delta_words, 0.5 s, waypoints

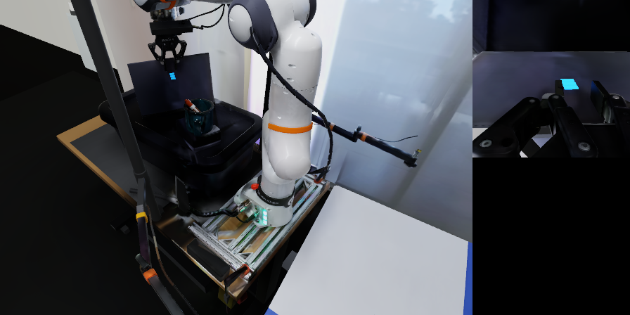R -249 473 999, -3 100 -5, -94 -4 -34, 35. Camera 878, 0 69 73, 100 0 0

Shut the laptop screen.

R left 41 down 68 away 119 tipaway 3 tipright 2 close 1
